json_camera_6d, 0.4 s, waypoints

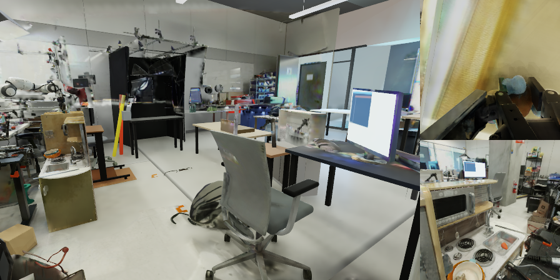R -1669 -318 2426, 2 97 25, -77 -15 62, 30. Camera 691, 0 -98 -22
{"arm": {"position": [-1.669, -0.318, 2.426], "rotation": [-0.639, 0.209, -0.741, -0.769, -0.147, 0.622], "gripper": 0.030}}

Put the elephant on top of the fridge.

{"arm": {"position": [-1.667, -0.315, 2.430], "rotation": [-0.648, 0.219, -0.729, -0.761, -0.152, 0.631], "gripper": 0.000}}
